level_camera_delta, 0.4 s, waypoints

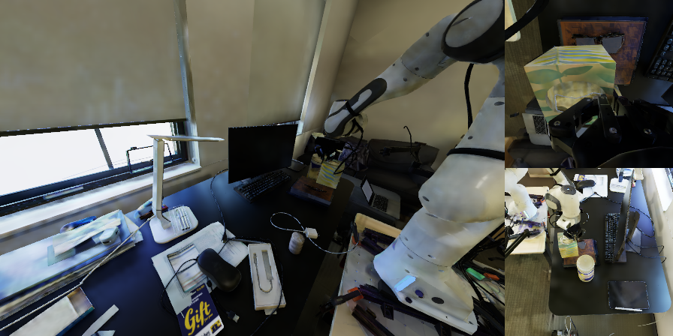R 455 346 825, 10 98 15, -82 0 57, 13. Camera 576, 4 45 89, 100 -8 0

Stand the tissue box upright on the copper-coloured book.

R525513520499504500487
